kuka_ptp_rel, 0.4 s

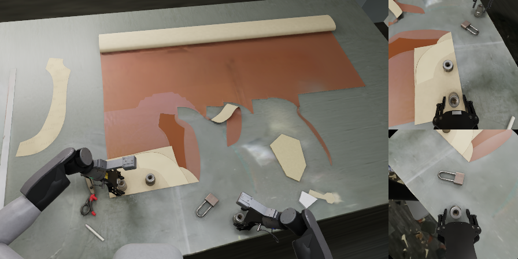R joints 109 116 -115 -124 29 34 61, 282 -330 39, 29 42 -86, 83 -56 1, 62. L joints -76 54 81 -96 -27 37 -66, 430 130 35, 1 -44 -90, -100 -4 1, 55. Camera -4 -6 1191, 51 -13 -85, -7 -99 10

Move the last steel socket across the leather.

R: PTP_REL {A1 -5.08, A2 -1.65, A3 2.33, A4 0.57, A5 3.18, A6 -1.78, A7 -3.48}
R: GRIP(21.6)
L: PTP_REL {A1 -7.98, A2 1.77, A3 -0.31, A4 -2.70, A5 -3.63, A6 5.06, A7 -4.25}
L: GRIP(55.6)
